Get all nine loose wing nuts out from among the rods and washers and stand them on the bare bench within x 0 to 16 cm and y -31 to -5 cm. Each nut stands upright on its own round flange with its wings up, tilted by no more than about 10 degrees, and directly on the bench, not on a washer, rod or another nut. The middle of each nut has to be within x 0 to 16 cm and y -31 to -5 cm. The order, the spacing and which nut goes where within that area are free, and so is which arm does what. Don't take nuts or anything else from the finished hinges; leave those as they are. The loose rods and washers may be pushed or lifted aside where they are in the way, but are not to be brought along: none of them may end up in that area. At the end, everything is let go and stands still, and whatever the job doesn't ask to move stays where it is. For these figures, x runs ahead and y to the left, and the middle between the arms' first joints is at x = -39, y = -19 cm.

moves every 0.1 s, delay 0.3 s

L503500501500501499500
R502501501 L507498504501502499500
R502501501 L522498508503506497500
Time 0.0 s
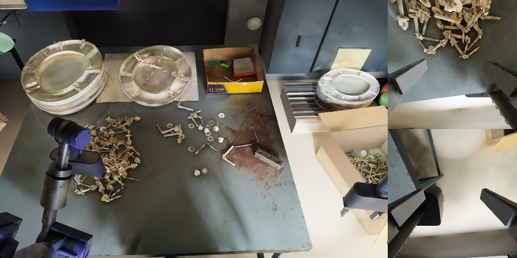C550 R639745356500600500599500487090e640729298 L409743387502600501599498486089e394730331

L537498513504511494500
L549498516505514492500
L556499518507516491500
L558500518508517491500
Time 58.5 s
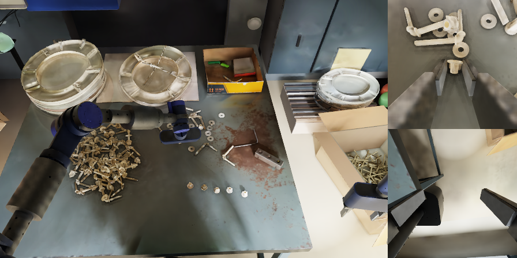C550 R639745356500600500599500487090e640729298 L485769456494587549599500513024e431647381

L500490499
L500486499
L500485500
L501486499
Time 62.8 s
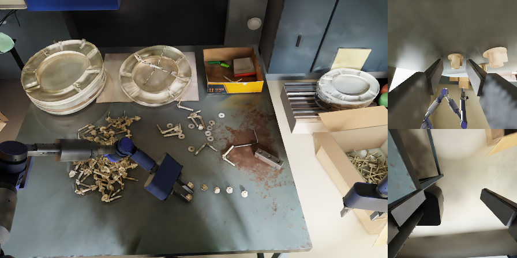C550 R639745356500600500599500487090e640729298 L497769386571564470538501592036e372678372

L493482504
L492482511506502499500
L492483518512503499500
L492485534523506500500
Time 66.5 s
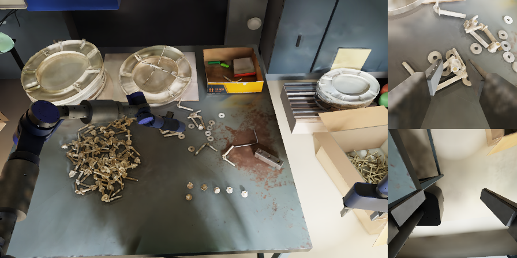C550 R639745356500600500599500487090e640729298 L481763471528580554594488469036e401651384

hold
hold
hold
hold
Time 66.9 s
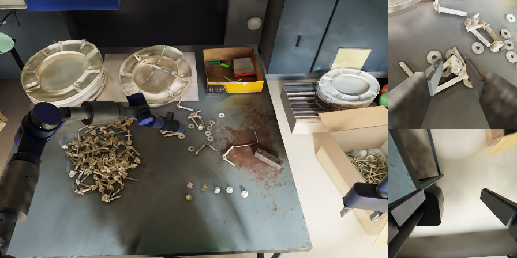C550 R639745356500600500599500487090e640729298 L481764471528580554594488469036e401652384

hold
L501500500501500500495
L500500500500500500495
L500500500500500500493
L500500500500499500493
L500500500500500500493
L500500500500500500493
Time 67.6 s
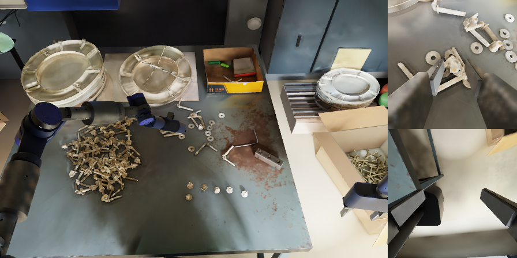C550 R639745356500600500599500487090e640729298 L482764471528579554594487469030e402652384

L500500500500500500493
L500500500500500500493
L500500500500500500493
L500500500500500500493
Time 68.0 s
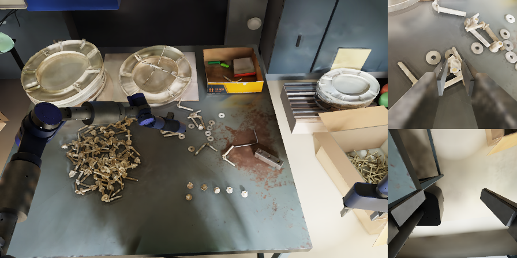C550 R639745356500600500599500487090e640729298 L481764471528579554594487470020e402652384

L500500500500500500495
L500500500500500500495
L500498499500500500507
L500496500
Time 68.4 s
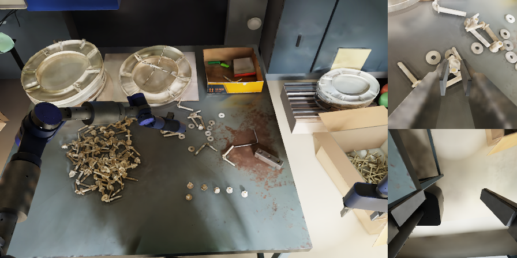C550 R639745356500600500599500487090e640729298 L481764471528579554594487470018e402652384

L500491499
L499486498
L499485500
L499486500
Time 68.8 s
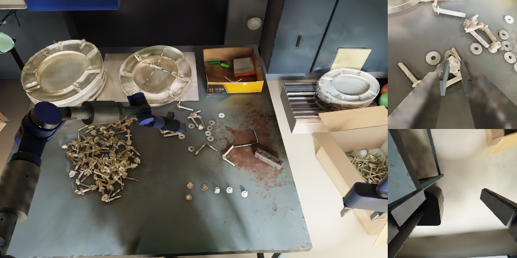C550 R639745356500600500599500487090e640729298 L482763471528579554594487470018e401651384

L500491499
L500494500
L500497500
hold
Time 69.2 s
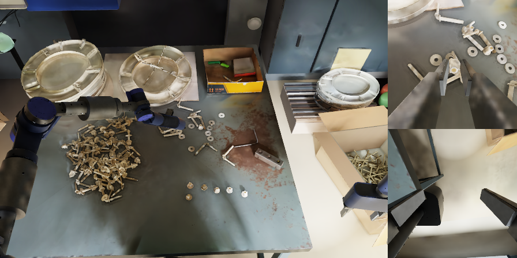C550 R639745356500600500599500487090e640729298 L481758470528580554594487470018e399647385

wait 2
L502500496499499500500
L503499492498499500500
L509497475493497500500
L514497459488493500500
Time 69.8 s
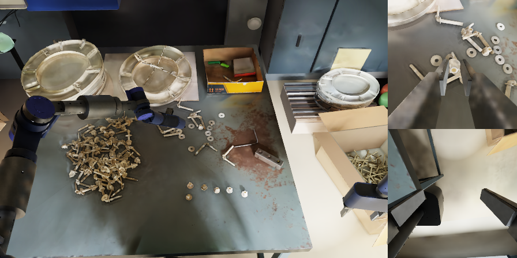C550 R639745356500600500599500487090e640729298 L481757470528580554595487470018e399646385

L519497447485491500500
L521497440484490500500
L522498438484490501500
L523500438483490502500
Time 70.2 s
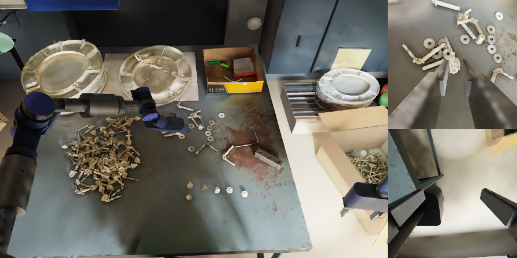C550 R639745356500600500599500487090e640729298 L485756457524586545597484479018e401643385

L522502438484489502500
L522503437484489503500
L522504438484489504500
L523506438485488504500
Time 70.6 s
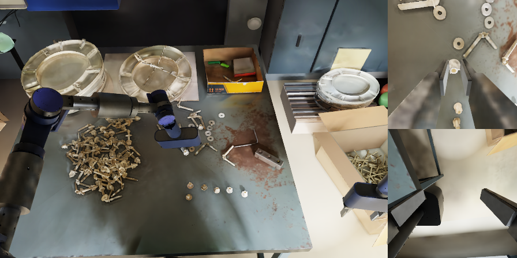C550 R639745356500600500599500487090e640729298 L494756430516595525599483500018e409639384

L522508440486489504500
L520508442486490505500
L515512458490493504500
L510516473494496503500
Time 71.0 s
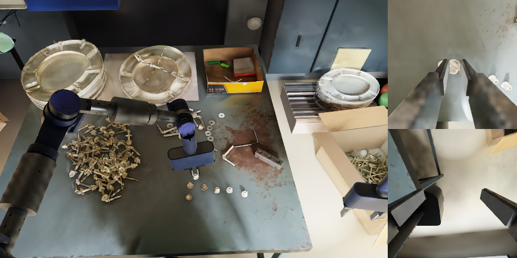C550 R639745356500600500599500487090e640729298 L504758403508600504597491521018e420640383

L504517487497498502500
L501516497
L500511500
L500507499
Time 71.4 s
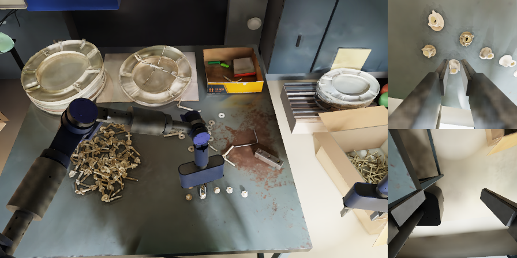C550 R639745356500600500599500487090e640729298 L509763387503600492595499531018e429645381

L500504499
hold
hold
hold
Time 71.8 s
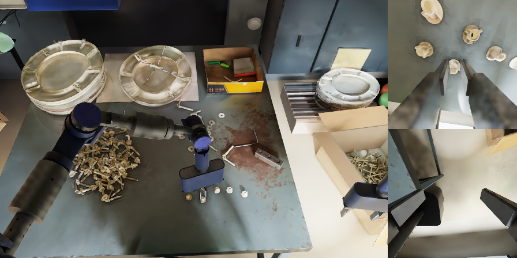C550 R639745356500600500599500487090e640729298 L509767386503600491595500532018e431648380

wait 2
L500500500500500500519
L500501500500500500519
L500500500500500500505
hold
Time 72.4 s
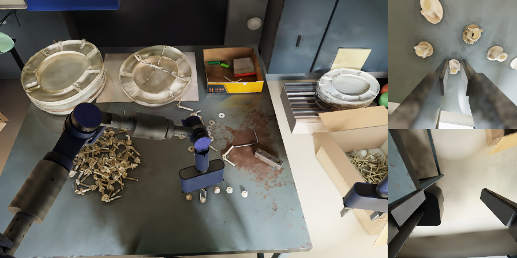C550 R639745356500600500599500487090e640729298 L509767386503600491595500532024e431648380

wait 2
L500498501
L500495501
L500487501
L500480501
L500482510503503498500
L499487519506505496500
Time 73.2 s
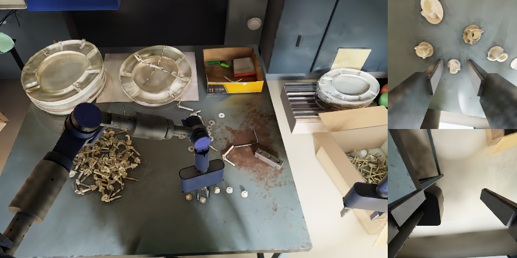C550 R639745356500600500599500487090e640729298 L509767387503600491595500532037e430648380

L499492536512510493500
L499495551517514491500
L498496559520516492500
L497496563522517492500
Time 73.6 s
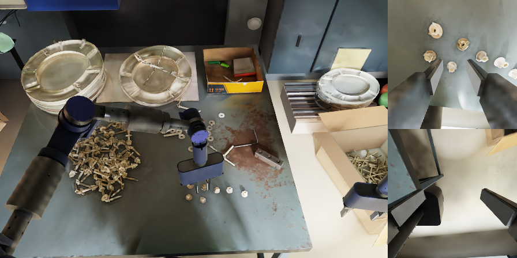C550 R639745356500600500599500487090e640729298 L509760393507600498596494526037e426643382

L497496564524516493500
L497496564525516495500
L498495563525516496500
L498496561525515497500
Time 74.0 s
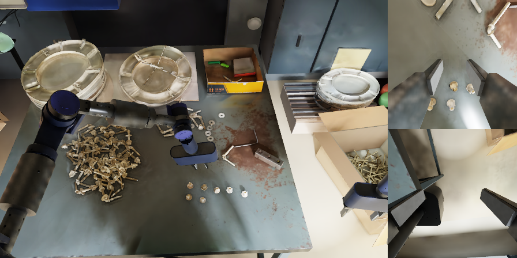C550 R639745356500600500599500487090e640729298 L509758419522594525598478497037e417640384

L497496562526514499500e500511500
L498496562527514501500e495526500
L499498555525512502500
L499500549522509501500
